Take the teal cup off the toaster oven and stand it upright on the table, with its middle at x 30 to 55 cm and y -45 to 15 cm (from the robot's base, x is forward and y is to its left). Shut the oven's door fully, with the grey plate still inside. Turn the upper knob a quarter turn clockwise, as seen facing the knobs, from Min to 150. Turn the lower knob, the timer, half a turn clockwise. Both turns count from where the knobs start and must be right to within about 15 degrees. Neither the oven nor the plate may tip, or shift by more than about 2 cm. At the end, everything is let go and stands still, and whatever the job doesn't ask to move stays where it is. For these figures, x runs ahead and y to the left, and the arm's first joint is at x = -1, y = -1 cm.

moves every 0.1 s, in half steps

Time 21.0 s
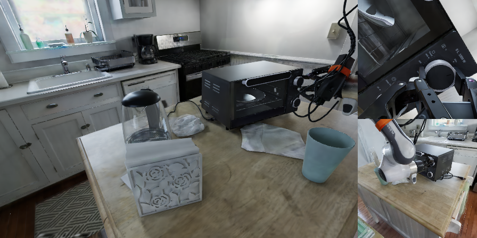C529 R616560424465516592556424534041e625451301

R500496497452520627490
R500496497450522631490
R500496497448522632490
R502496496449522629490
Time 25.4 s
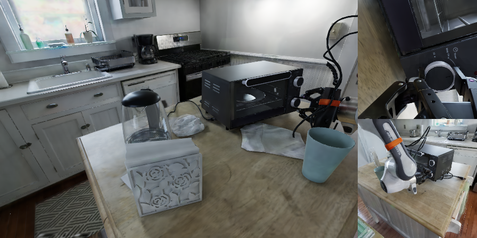C529 R617582420466523591521407531042e626459314

R502502506
R502502506
R502502506
R502500503492506520490
R503500500483510541490
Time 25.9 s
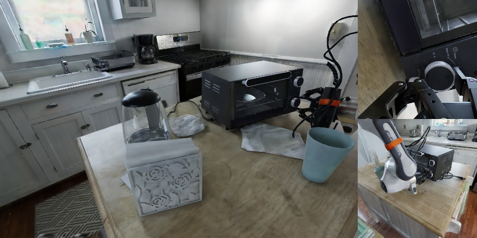C529 R617582420466522591524408532042e627459314

R503500500469520578490
R503500500459526605490
R503500500453530621490
R503502500449530629490
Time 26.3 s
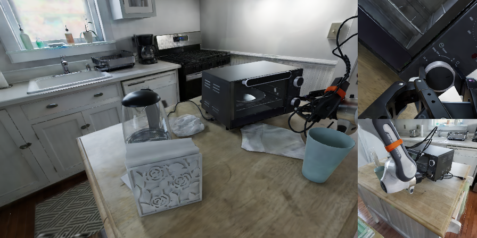C529 R617582421466522591567438540041e630459314

R503502500448532632490
R503502500448532634490
R502502499448530634490e538498498
R502502499446530636490e539498497
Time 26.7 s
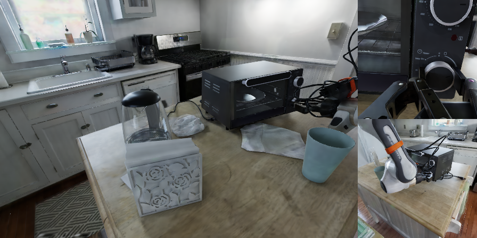C529 R618582421466522592594502534041e634459314

R500502497446530636490
R500502497446530636490
R500502497446530636490
R499502496447530637490
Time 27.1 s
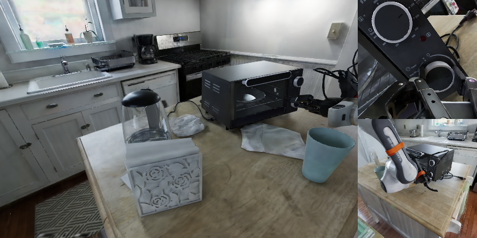C529 R618582421466522591574567511042e639459314

R499500496447532637490
R499500496449532636490
R498500497448530632490
R498500497451528628490
